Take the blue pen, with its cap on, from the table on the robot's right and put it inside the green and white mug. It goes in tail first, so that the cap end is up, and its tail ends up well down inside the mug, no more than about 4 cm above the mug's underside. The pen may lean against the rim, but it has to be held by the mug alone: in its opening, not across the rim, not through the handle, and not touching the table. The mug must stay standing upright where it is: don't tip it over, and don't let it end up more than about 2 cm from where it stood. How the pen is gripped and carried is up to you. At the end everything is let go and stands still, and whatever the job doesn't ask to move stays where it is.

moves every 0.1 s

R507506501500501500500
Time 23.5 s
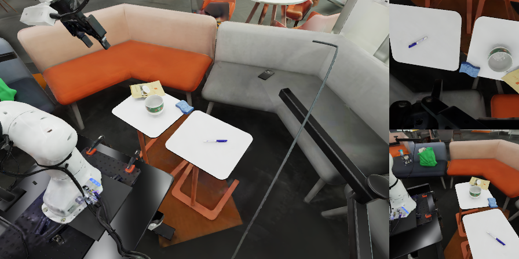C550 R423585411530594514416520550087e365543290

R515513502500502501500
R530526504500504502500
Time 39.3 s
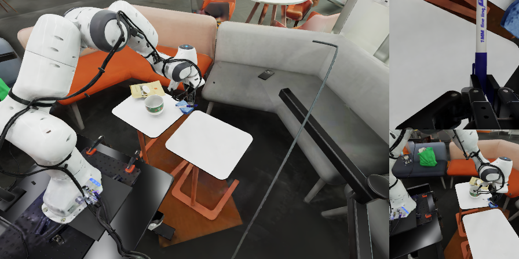C550 R495699467509600496515503599012e427562400

R419461524500501483490
R420467526500501485490
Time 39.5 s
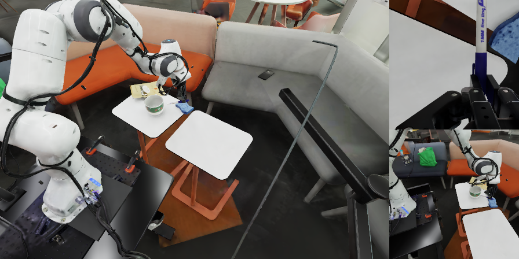C550 R483696472518598494515503599012e416558403

R422472528501501486490
R430477526501502488490
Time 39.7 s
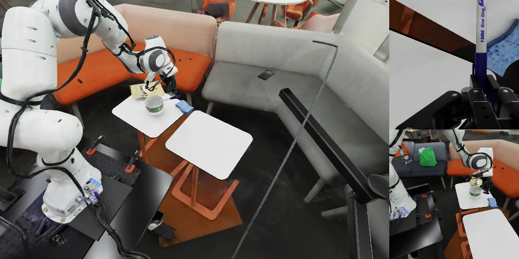C550 R471693478525597493515503599012e406557405

R439482523502502490490
R454487516501502493490
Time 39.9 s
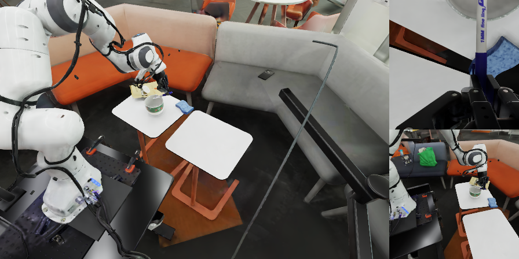C550 R460692483530595494515502599012e398556406

R466491511501501495490
R480494506500501497490
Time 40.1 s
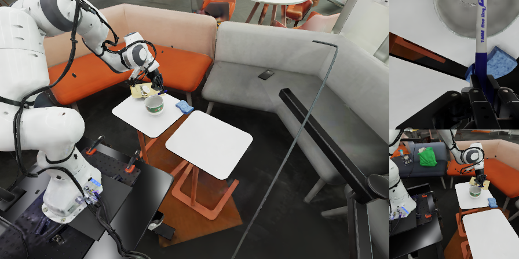C550 R454692485533594494515501599012e393557406

R488494504
R496493502
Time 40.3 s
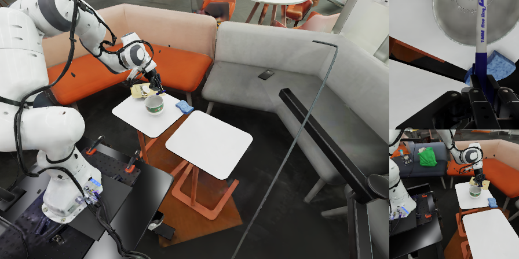C550 R452692486534594493515501599012e392557407

R500492501
R502491500
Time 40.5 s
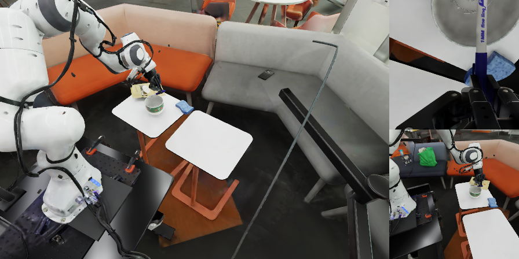C550 R452692486534594493515501599012e391558407

R502491499
R501491499
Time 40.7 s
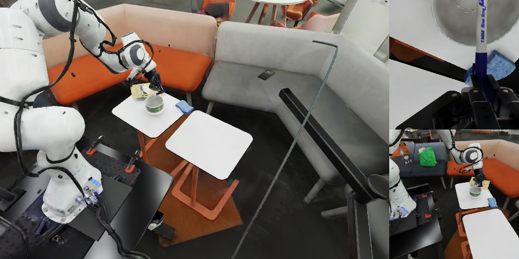C550 R452692486534594493516501599012e391558407

R500491500
R499492499
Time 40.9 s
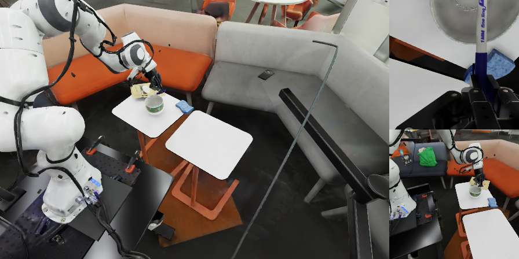C550 R453692486535594493516501599012e391558407

R498493499
R497494498
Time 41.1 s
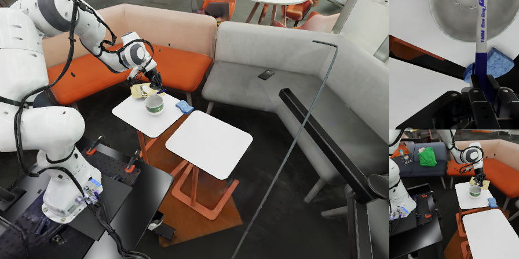C550 R453691486535594493516501599012e391557407

R496495498
R497497497
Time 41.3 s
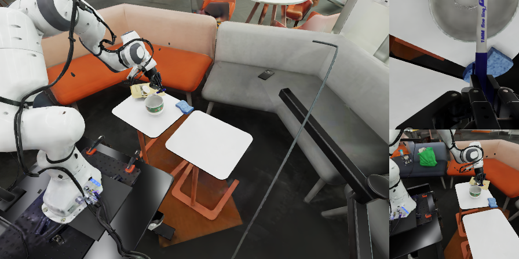C550 R453690487535594494516501599012e391557406

R497499497
R498501496
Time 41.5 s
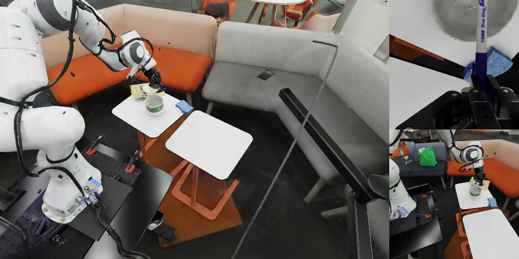C550 R453690486534594494516501599012e391556406

R498501496
R498501498
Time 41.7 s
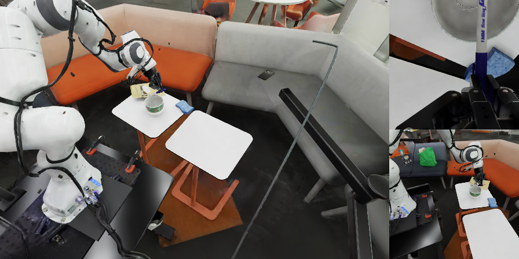C550 R452690486534594493516501599012e391556406

hold
hold
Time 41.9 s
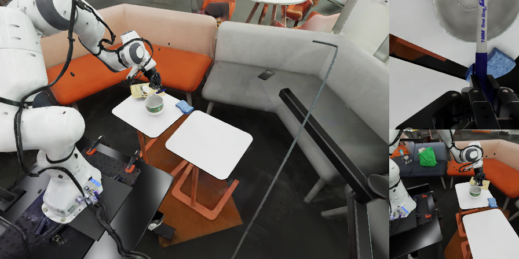C550 R452690485534594493516501599012e391556406

hold
hold
hold
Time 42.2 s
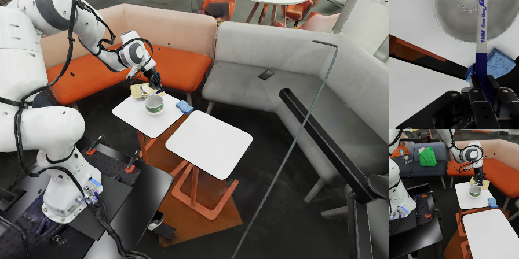C550 R452690486534594493517501599012e391556406

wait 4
R504506500500500497490
R507511500499500494490
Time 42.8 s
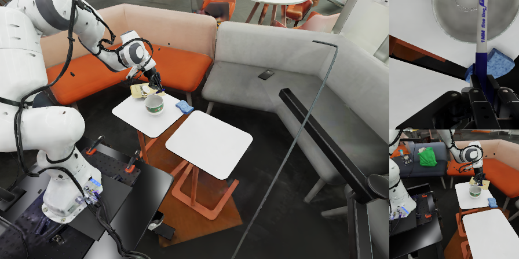C550 R452690486534594493516501599012e391556406

R508518499498500486490
R509524500497500480490
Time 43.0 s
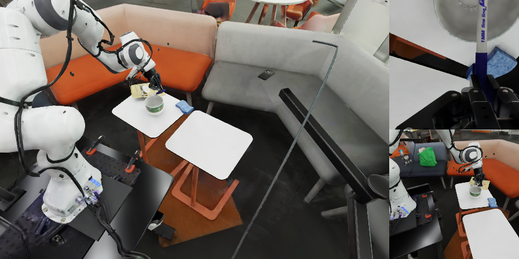C550 R453691485538592492517501599012e388558407

R504531503497500475490
R499536506497499473490
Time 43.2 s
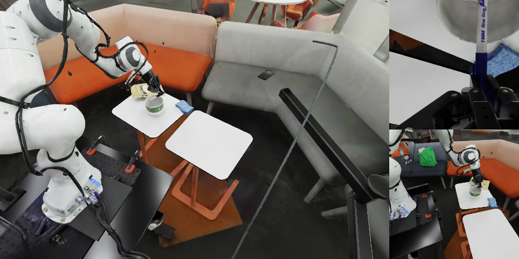C550 R452695483546588490517502598012e382562409

R498537509498499477490
R500537513499499482490
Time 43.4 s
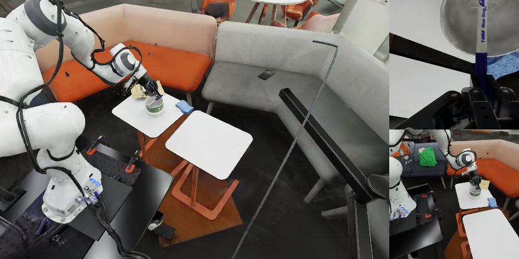C550 R449701483554583489517502598012e375568411

R505531514500499488490
R509524513500499491490
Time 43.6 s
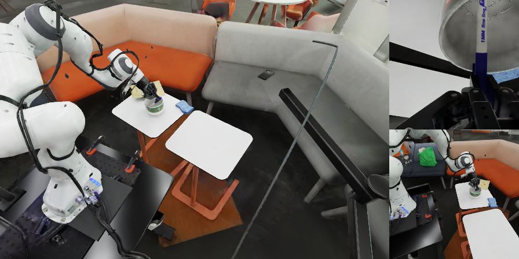C550 R447706483557581489517502599012e372573412

R512515512500499493490
R510509512500499495490
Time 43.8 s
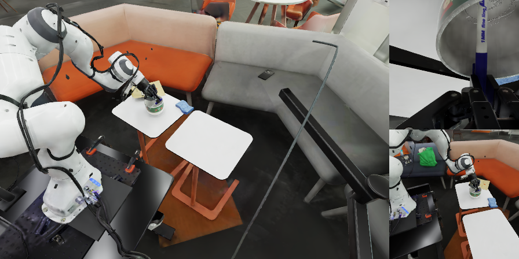C550 R448708483559580489517502599012e372576413

R509505511501499496490
R508504510501500496490
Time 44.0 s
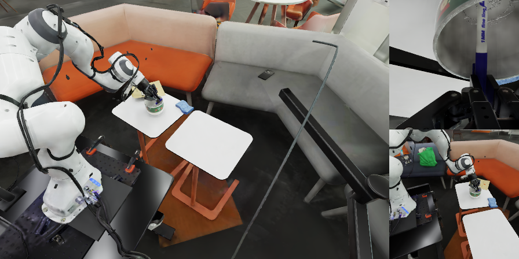C550 R448708484559580489517502599012e371577413

R508503508501500496490
R508503508500500496490
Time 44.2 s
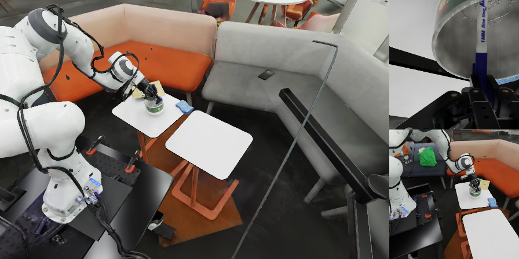C550 R448708484559580489517501599012e371577413

R508504507500500496490
R508504507500500496490
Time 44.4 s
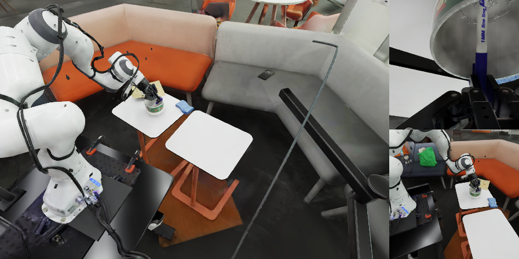C550 R448708485560580489517501599012e371577414

R507504506500500497490
R506503504
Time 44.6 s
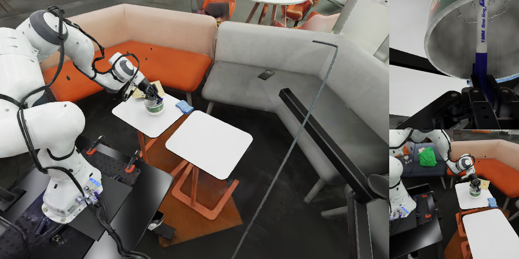C550 R449709486561579490516500599012e372579414

R504501502
hold
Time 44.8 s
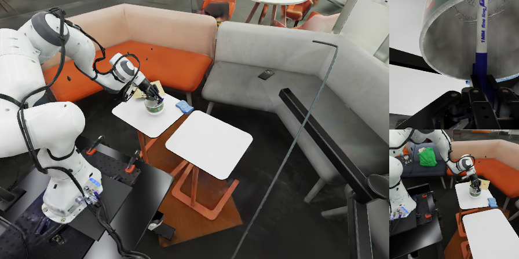C550 R450709486562578489517500599012e372580414

hold
R498498499
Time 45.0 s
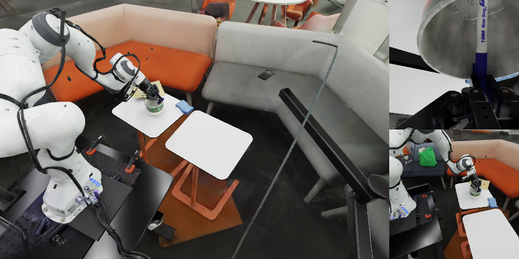C550 R450709487562578489517500599012e372580415

R498499499
R498499498
R498499498
R498499498
R498499498
R498499498
R498499498
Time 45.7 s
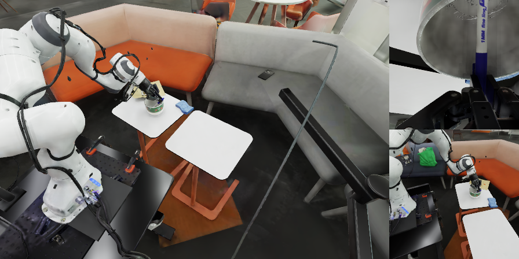C550 R450709487562578489517500599012e372580415

R498499498500500501520
R498499498500500501520
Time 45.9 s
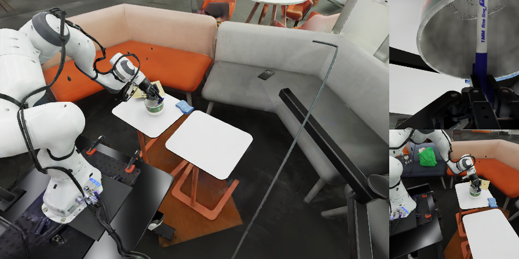C550 R450709487562578489517500599017e372580415

R498499498500500501520
R498500498500500501512
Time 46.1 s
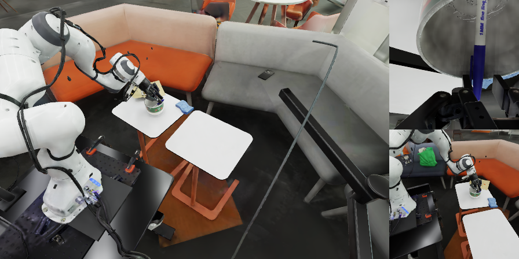C550 R450709487562578489517500599031e372580414

R493493499
R489487500
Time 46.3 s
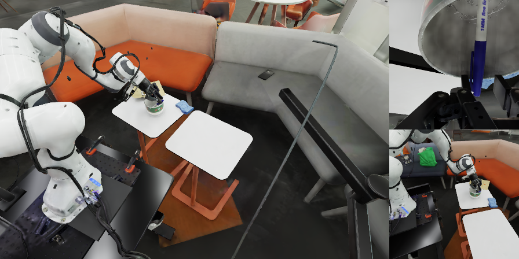C550 R450708487561578489517500599033e372579414

R482471502
R476457502
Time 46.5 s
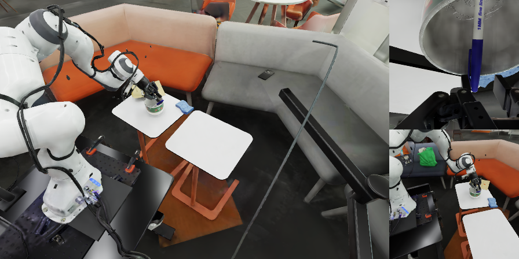C550 R447705487561579490517500599033e371576413

R475447502
R479442500
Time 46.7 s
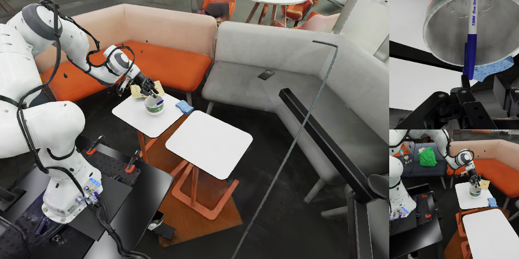C550 R443698489561579490517500599033e370571411

R487450498
R494460496
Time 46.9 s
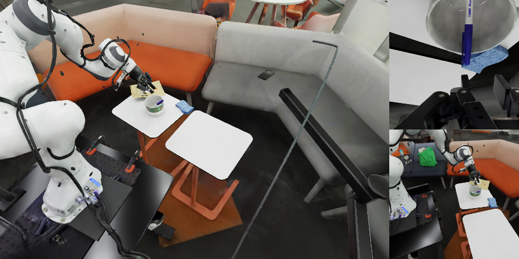C550 R440690489561579490517500598033e369566408

R499477495
R502489495
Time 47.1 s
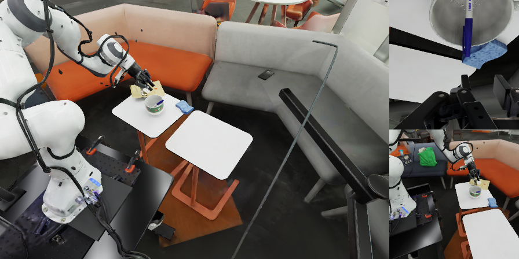C550 R440687489560579490518500598033e369563406

R503496496
R503499497498498498500
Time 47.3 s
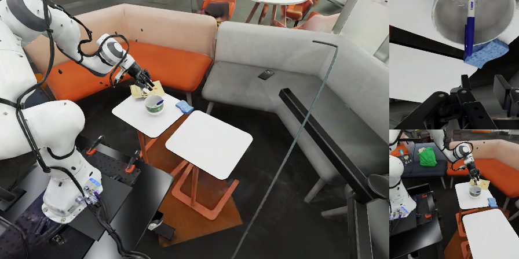C550 R440686488560579489518500598033e369562406

R503499499499498498500
R503498501499498498500
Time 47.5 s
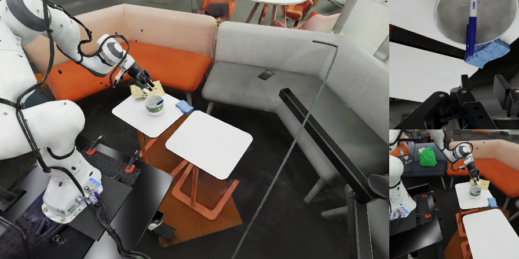C550 R440686487560579489517501598033e369562406

R503498501
R502499502
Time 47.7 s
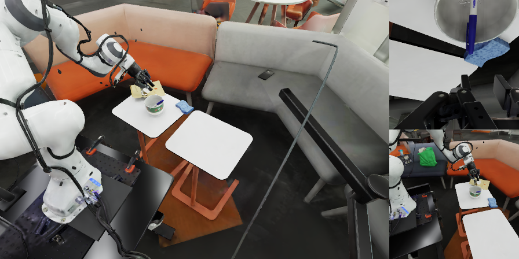C550 R440686487561579489517501599033e369562406

R502501502
R502502502
